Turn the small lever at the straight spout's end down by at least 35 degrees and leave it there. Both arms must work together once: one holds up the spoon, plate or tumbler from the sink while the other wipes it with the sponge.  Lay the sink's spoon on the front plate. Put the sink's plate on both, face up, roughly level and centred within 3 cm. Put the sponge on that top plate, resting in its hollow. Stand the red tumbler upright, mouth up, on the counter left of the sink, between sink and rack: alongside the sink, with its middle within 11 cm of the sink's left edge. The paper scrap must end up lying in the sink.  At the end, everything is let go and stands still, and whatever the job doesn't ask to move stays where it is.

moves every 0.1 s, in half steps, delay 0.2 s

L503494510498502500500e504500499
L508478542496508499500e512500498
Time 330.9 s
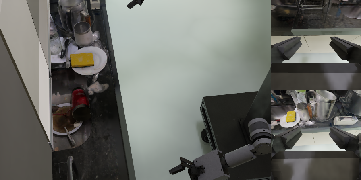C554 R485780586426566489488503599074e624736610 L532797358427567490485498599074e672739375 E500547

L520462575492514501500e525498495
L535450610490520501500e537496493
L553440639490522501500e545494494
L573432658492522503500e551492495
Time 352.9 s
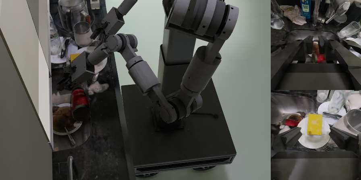C554 R447798526440578485472497596074e510740614 L422780453434575505487482598014e529737397 E500547

R492510497500502502500e474500496 L506522501508498485500
R490508499 L506522501508498485500
R490510499502502502500 L508526501510498483500e478494487
R490512497 L508526501510498483500e478494487
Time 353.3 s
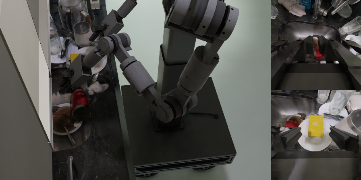C554 R445799525438577485473497596074e507740613 L424785453445583510482477596014e525736397 E500547

R492510499499502504500 L504522499508498487500
R494508497 L506522501510498487500
R494510497e480498495 L508526501512498486500
R492510497502502502500e477498495 L506526501514498486500
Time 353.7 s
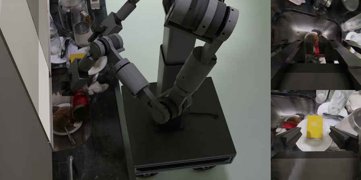C554 R443802525436576486475496597074e506740612 L425790454453587514478473594014e522735396 E500547

R492508497 L506522501512498488500
R496510499 L508524501512498489507
R496510499 L508526501514498490507
R496510499 L508526501516498490505
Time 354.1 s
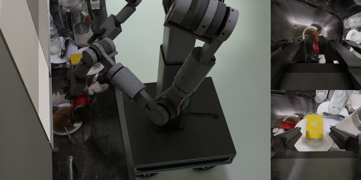C554 R442804525435575487476495597074e504739611 L427796454462590523474466590015e521735394 E500547

R494508497500502502500 L506524501514498490500
R496508497 L508526501516496490509
R498508498e482498499 L508526501517496492509
R496510499e478498501 L508526499517498492507
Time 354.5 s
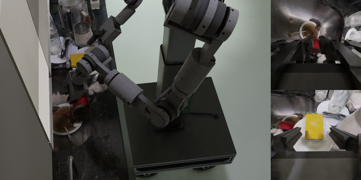C554 R441806525435575488477495597074e503739611 L428800455468589531470459586019e521735392 E500547

R496508497 L508526499515498492500
R496508501 L508526501517498494508
R498510500 L508526501519498495508
R498510498 L508528499519496495507
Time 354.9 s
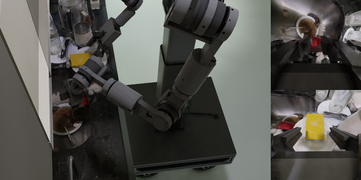C554 R441807524434574488477495597074e501739610 L429805455472586541467451580026e523735389 E500547

R498508500 L508526501519496495500
R498508500 L508526501517496494509
R498510500 L506526501517496494508
R498508500e486498500 L508526501517498494506
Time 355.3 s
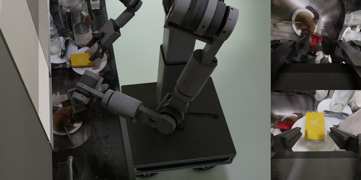C554 R440809524434574488477495597074e501739610 L430811455474581552464442572033e525735386 E500547

R500506500e486498500 L506522501517498496500
R498504498 L504516501512498498500
R500504500 L502514502508498497500
R498504500 L499516504506498497500
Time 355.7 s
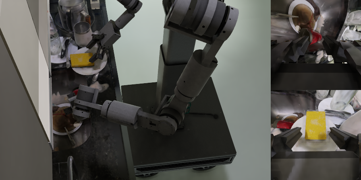C554 R440811524434574487476496597074e500739610 L432816455476575561461435565039e525734385 E500547

R498504500 L499516504506498499500
R500504500 L499514504506498499500
L500512502506498499500
R500502498 L500510502
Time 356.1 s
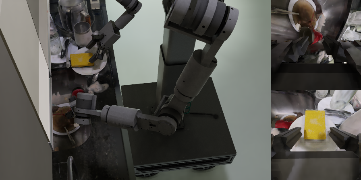C554 R440812524434574488477495597074e499739610 L433821455476573564458433561039e525734385 E500547

L500510502504500499500
L499510504
R498502500 L497508504504498499500
L500508502
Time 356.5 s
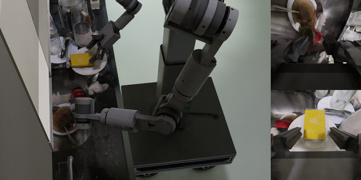C554 R440812524434574488477495597074e499739610 L433823456477571566458431559039e524735386 E500547

L500506502502500498500
R500502500 L500506502502500498500
L498506502504500499500
L500508502
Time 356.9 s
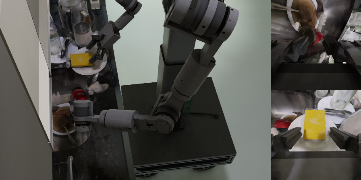C554 R440813524434574488477495597074e499739610 L433825456477570568457430557039e523735387 E500547

R500502500 L500506502502498498500
L500506502504500501500
R500502500 L500508502
R500502500 L500506502502498498500
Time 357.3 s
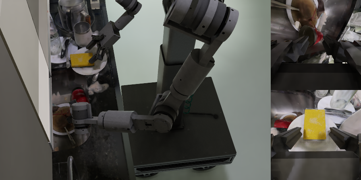C554 R440813524434574488477495597074e499739610 L433826456477569569456429556039e522734388 E500547

R500502500 L500506502
hold
hold
hold
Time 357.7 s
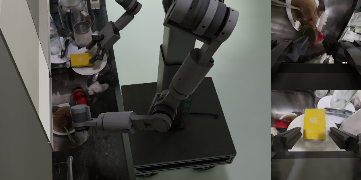C554 R440813524434574488477495597074e499739610 L433828456477568570456429554039e521734388 E500547

hold
R498504498 L501510506502500500500
R497506495 L502518512
R496506497 L504520515
L501514510
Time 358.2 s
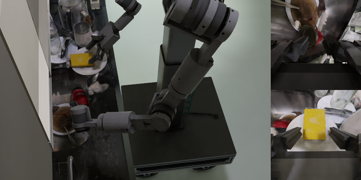C554 R439814524434574488477495597074e499739610 L434830458477567570456428554039e520734389 E500547

R498504498 L498512512
R498506498500500502500 L498512514502500500500
R498506498 L498512514
R498506498 L498510512
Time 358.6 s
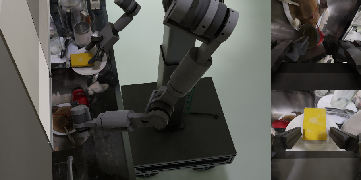C554 R439815524434574488477495597074e499739609 L434833460477567571456428554039e518735392 E500547

R498508498 L496508514
R498508500 L494506513
R498508500 L494504511
R500508500 L497502510
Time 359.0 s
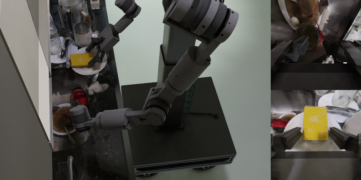C554 R439817524434574488477495597074e499739608 L433835463477567571456428553039e516734394 E500547

R500506500 L497502510
R498506500 L497504510
R498506500 L497502508
R500506500 L497502506500500500496
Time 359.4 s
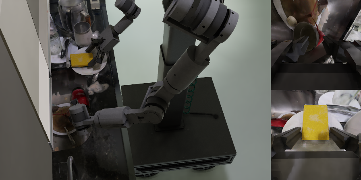C554 R439818524434574488477495597074e499739608 L432835465477566571456428553039e515734396 E500547

R500506500 L495502505
R500506502 L497502508
R500504500 L497502508
R498506500 L497502506
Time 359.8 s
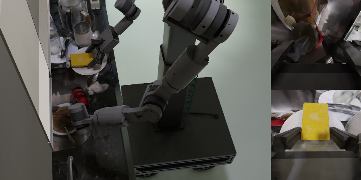C554 R438819524434574488477495597074e499738608 L432836466477567571456428553035e514734397 E500547

R500506500 L497502508
R500504500 L497502508
R500504500 L497502506
R498506502 L497504506
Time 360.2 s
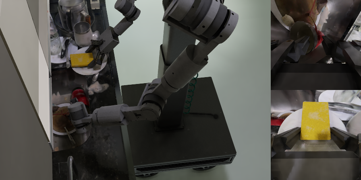C554 R438820524434574488477495597074e499738608 L431836467477567571456428553035e512734398 E500547

R498504500 L497502506
R500502500500500500487 L498500502500500500466
R500500500500500500487 L500500500500500500466
R500500500500500500489 L500500500500500500477
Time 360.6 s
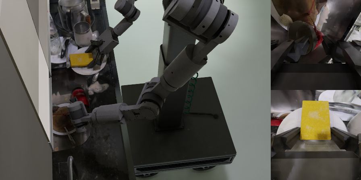C554 R438821524433574488477495597073e499738608 L431837468477567571456428553029e512734399 E500547

L502502498500500500488
L500502498500500500490
L500502498500500500490
R500500502500500500507 L502500500500502500490
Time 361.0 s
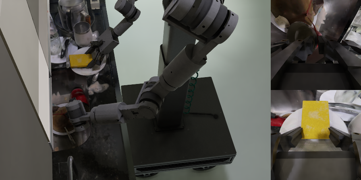C554 R438820523433573487477496597064e499738607 L428835469476565572456427552012e511733399 E500547

hold
hold
hold
hold
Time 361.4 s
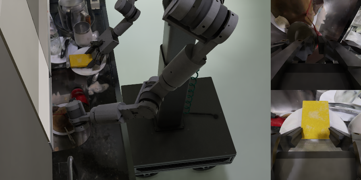C554 R438820523433573487477496597064e499738607 L428835469476565572456427552012e511733399 E500547

R500488500 L498490502
R500476500 L497482504
R500472500 L497478504
R500474500 L498478502500500500491
R502472498498500500500 L500478502500500500493
R502472498 L499476504500500500494
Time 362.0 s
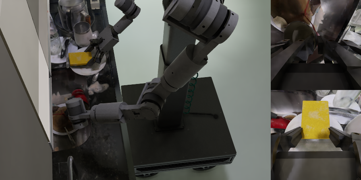C554 R438816522433573487476496597064e498738608 L428831470476565572456427552008e512734398 E500547

R500472498496500499500 L497476506500500498495
R500474498 L497478506
R505474495492500501500 L497476504500500502500
R507474491488498500500 L498472502
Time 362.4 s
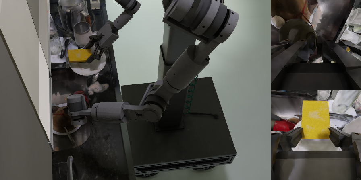C554 R438810522433573485476498597064e498739610 L428827470477566571456427553005e515734397 E500547

R507476493490496499500 L498472500
R505476493490498499500 L498472500500500502497
R505484495492500499500 L498482500
R505486493492498499500 L500482498499500504497
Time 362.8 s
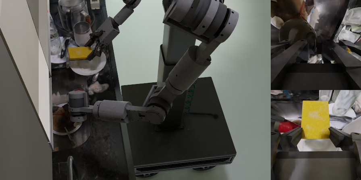C554 R439804520434572479474505597064e498739614 L427821470476566571457427553005e518735395 E500547

R507482491488498498500 L501474494501500506497
R508480489486498498500 L501472492501500506497
R508480489488496498500 L501472492499500504497
R508480489488496498500 L501472492499500506497
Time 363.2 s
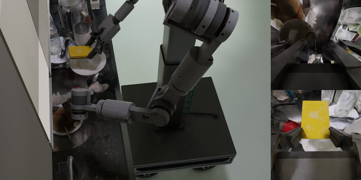C554 R441801518435571473473512596064e498739617 L428817469474565571460426554005e520735393 E500547

R505484493490498499500 L501478494
R505488493490500499500 L503478492501500506497
R508488489488498500500 L505474491501502508497
R508488487488498500500 L505472491499502508497
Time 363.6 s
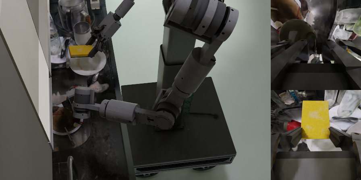C554 R442797516436569466471520594064e498740622 L428812468472565571464425555005e524736391 E500547

R508488487490498499500 L505472491499500508497
R508488487490498499500 L505474491501500508497
R508486487488498498500 L505474491501500506497
R506490489490498499500 L503478492499500506497
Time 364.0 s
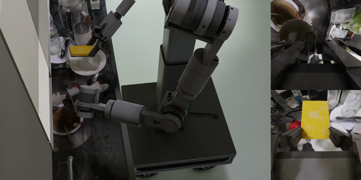C554 R443794514437567460471528591064e498740624 L429807466469563571469423556005e529736388 E500547

R508494485490498499500 L509480495499502508497
R511496479490496499500 L512476498501502508497
R511496477488496498500 L516476498501500508497
R511496477488498498500 L514474498501500510497
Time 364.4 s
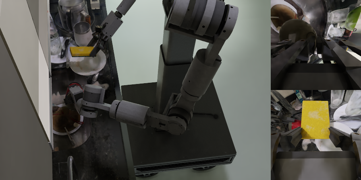C554 R445792510439564454469535589064e499740627 L431802464466562571475421556005e534736386 E500547

R511496477488498500500 L517476496499500510497
R511498477488498500500 L515476496499500508497
R506498487494498499500 L510486499
R504500486494498499500 L512486502501502506497
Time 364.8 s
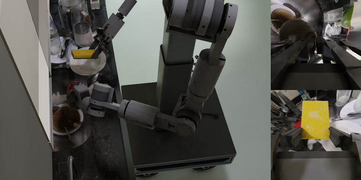C554 R448792506440560447468543584064e500740628 L434797463462560570481420557005e540736385 E500547

R507502479492498499500 L516480502501502510497
R511504477492498499500 L518478502501500510497
R509502477490498499500 L522482503501500508497
R510500475490498501500 L522480505501500508497
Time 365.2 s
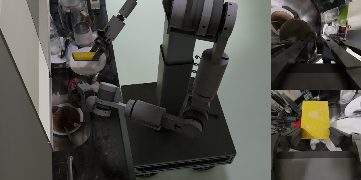C554 R449792502441557443467548581064e501740628 L437794463458557570487420558005e547736384 E500547

R509502479492498501500 L520482503499502508497
R509502481494498499500 L518484502499502506497
R505502491 L508490501
R503502492e517502496 L508490501501500504497
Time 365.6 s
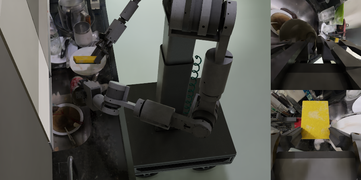C554 R451793498442554438467553578064e502740627 L441790464456556571492419559005e553735384 E500547

R501504492e517502494 L510488503501500506497
R501504492 L512488504501500504497
R501504492498500500500 L510488503499500504497
R503504492 L510490501499500504497
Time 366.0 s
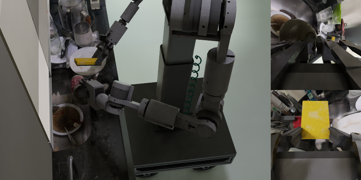C554 R452794496443554438466553578064e504740626 L443789464455554571495419559005e556735383 E500547

R503504494 L510490501501500504497
R501502494 L508492501
R501502494 L506492503500500502497
R501502494 L506492503
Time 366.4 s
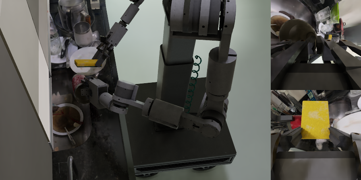C554 R452795495443553438466554577064e505740625 L445787464453553571498419559005e559734383 E500547

R501502494 L506492503501500504497
R501502496 L506494501
R501500496 L506494501
R501502496 L506492503500500502497
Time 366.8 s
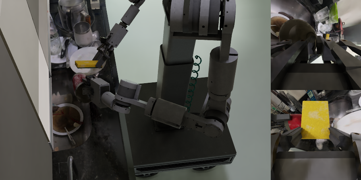C554 R452795494443554438467554577064e505740624 L446786464452552571501419559005e561734383 E500547

R501502494 L506492503
R501502494 L506492501502500502497
R503500494498500500500 L504492501
R501502496 L506494503500500502497
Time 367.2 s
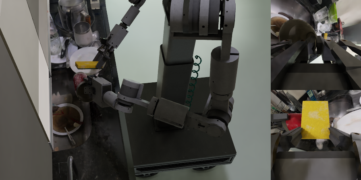C554 R453796494443554438467554577064e506740624 L447784464452551571502420559005e563733383 E500547

R501502496 L506494503499500504497
L502494500
hold
hold
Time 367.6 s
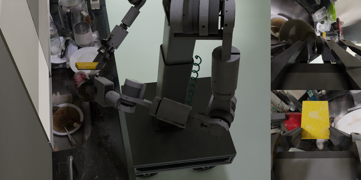C554 R453797493443554438467555577064e506741623 L449784464451551571504420560005e565733383 E500547

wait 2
R499512496500498502500
R497524494500496502500
R497516495
R497516495500498502500
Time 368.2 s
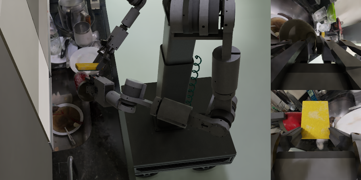C554 R453799492443553437466555576064e506740623 L449784465451550571504420560005e565732383 E500547

R495524495500496502500
R497518495
R496512499
R496514501e512500498
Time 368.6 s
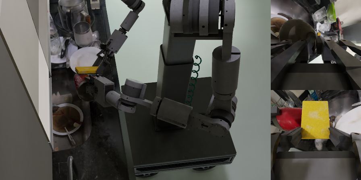C554 R452802491444552436464554576064e505740622 L449784464451550571504420560005e565732383 E500547

R501504490e514500490
R509490481
R511486477
R508490485
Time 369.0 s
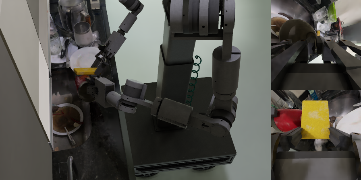C554 R451803490444552436463554576064e506740620 L449784464451551571503420560005e566732383 E500547

R508490483
R511488479
R511484475
R508490483
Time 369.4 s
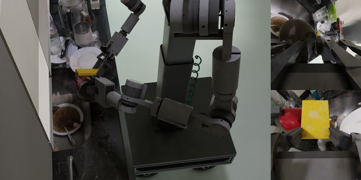C554 R453801487444552436464554576064e507740617 L450784464451551571503420560005e566732383 E500547

R508490483
R509488481
R511484477
R508488483
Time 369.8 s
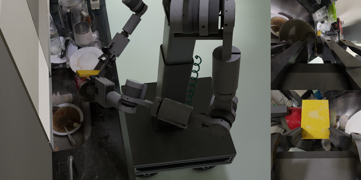C554 R455798482444552436464554576064e508740614 L449784464451551571503420560005e566732383 E500547

R500502502
R492514517
R489516521
R492512515
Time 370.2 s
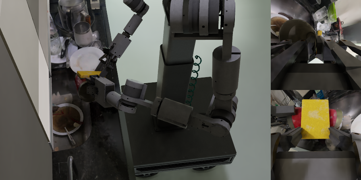C554 R456797480444551435463555575064e508740612 L449784464451551571503420560005e566732383 E500547

R492512515
R491516521
R491518523
R492512515
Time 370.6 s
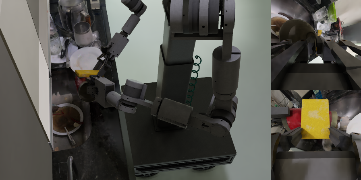C554 R454799483444551435463554575064e507740615 L449784464451551571503420560005e566732383 E500547

R492512515
R491516521
R489518523
R492512517
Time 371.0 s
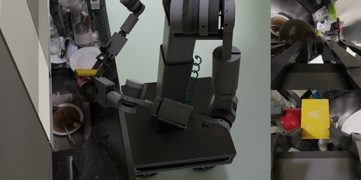C554 R452802487444551435463554575064e506740618 L449784464451551571503420560005e566732383 E500547

R502498498
R508490483
R509486479
R508490483
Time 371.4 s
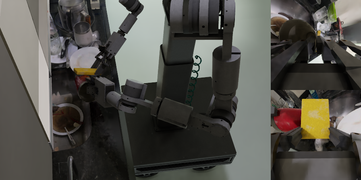C554 R451804489444552435463554575064e506740620 L449784464451551571503420560005e566732383 E500547

R508490483
R511486479
R511484477
R508490483
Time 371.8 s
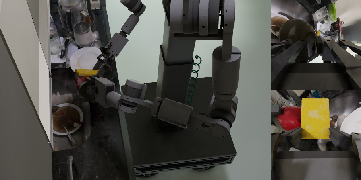C554 R453802486444552436464554576064e507740617 L449784464451551571503420560005e566732383 E500547

R508490483
R509488481
R511484477
R508488483
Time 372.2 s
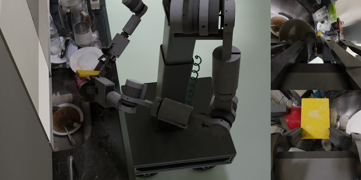C554 R455799482444552436464554576064e508740613 L449784464451551571503420560005e566732383 E500547

R500502500
R492512515
R492512517
R492512517
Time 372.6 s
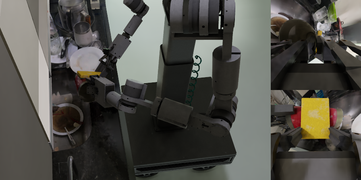C554 R456797479444552435463555575064e508740611 L449784464451551571503420560005e566732383 E500547

R494512515
R494512515
R494510513
R494510511
